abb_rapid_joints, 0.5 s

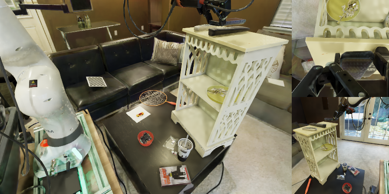R joints -1 -13 -8 -120 -2 147 -2, 635 -99 818, 61 -6 -79, 9 100 -1, 57. Camera 83 -487 912, 41 70 -59, 86 -52 -2
MoveAbsJ [-0.5,-12.6,-8.1,-120.0,-1.7,146.6,-2.1], vmax, fine, tool0;
g_MoveTo 56.6;

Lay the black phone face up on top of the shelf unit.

MoveAbsJ [-0.5,3.9,-10.6,-108.4,7.9,152.2,-11.2], vmax, fine, tool0;
g_MoveTo 15.9;
